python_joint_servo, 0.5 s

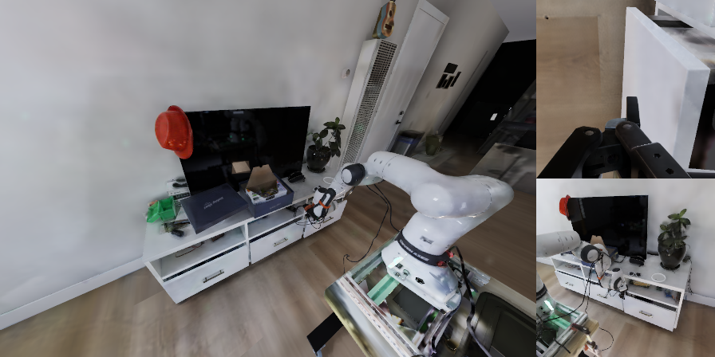R joints -17 93 -1 -72 -20 176 92, 581 -159 268, 16 -7 -99, 99 3 15, 56. Camera -24 638 1242, 73 -42 -54, -49 -87 2
arm.servo_j([-0.296, 1.627, -0.020, -1.259, -0.346, 3.068, 1.606])
arm.gripper.move(0.056)

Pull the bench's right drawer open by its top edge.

arm.servo_j([-0.287, 1.683, -0.047, -1.251, -0.343, 3.099, 1.610])
arm.gripper.move(0.055)
